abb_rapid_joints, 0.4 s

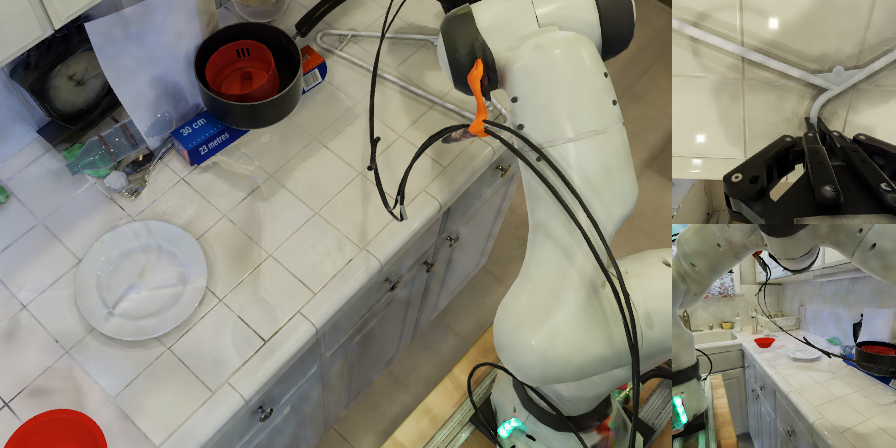R joints -29 56 -19 -75 20 131 36, 543 -507 14, 0 -2 -100, 100 8 0, 7. Camera 14 410 1077, 33 -35 -87, -73 -69 0
MoveAbsJ [-28.9,56.1,-19.2,-75.4,20.0,130.9,35.8], vmax, fine, tool0;
g_MoveTo 7.4;

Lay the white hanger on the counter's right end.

MoveAbsJ [-29.2,56.1,-19.0,-75.6,19.6,131.4,36.8], vmax, fine, tool0;
g_MoveTo 0.4;
